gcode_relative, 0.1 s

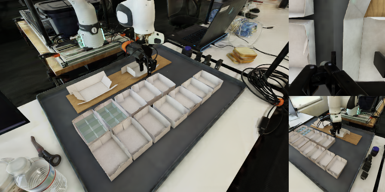R 461 57 15, 4 0 -100, -100 1 -4, 61. Camera 919 -362 469, -52 47 -72, 66 75 1

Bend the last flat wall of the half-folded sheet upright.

G91 G1 X0.4 Y0.1 Z1.0 A-0.3 B0.1 C0.1 S44.2
